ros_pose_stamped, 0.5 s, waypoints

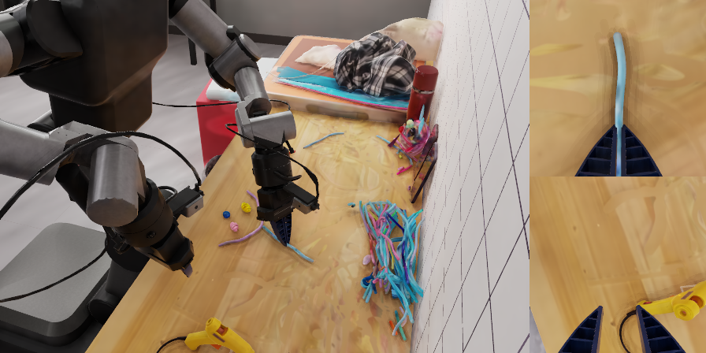R 280 -307 162, 10 32 -94, 95 -31 0, 29. L 408 -33 18, 25 -28 -93, -41 -90 16, 3. Camera 614 -822 831, -24 76 -61, 95 30 -1
right_pose: {position: {x: 0.2801, y: -0.3072, z: 0.1621}, orientation: {x: -0.797, y: -0.580, z: -0.136, w: 0.100}}
right_gripper: {position: 0.0290}
left_pose: {position: {x: 0.4079, y: -0.0330, z: 0.0176}, orientation: {x: 0.962, y: -0.193, z: 0.154, w: 0.113}}
left_gripper: {position: 0.0034}

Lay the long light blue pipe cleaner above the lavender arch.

right_pose: {position: {x: 0.2799, y: -0.3073, z: 0.1619}, orientation: {x: -0.793, y: -0.585, z: -0.138, w: 0.103}}
right_gripper: {position: 0.0284}
left_pose: {position: {x: 0.4073, y: -0.0325, z: 0.0168}, orientation: {x: 0.962, y: -0.193, z: 0.154, w: 0.112}}
left_gripper: {position: 0.0242}
